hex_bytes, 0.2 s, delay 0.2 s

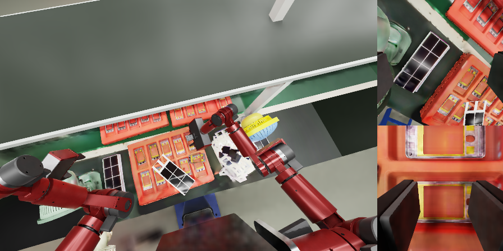R 14 809 174, -38 91 -13, -30 0 95, 38. L -460 605 29, -8 96 26, 57 -17 81, 78. Camera 904, 0 95 31, 100 0 0

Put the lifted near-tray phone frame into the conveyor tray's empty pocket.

8237858137BB87886084A80080080080080080000B
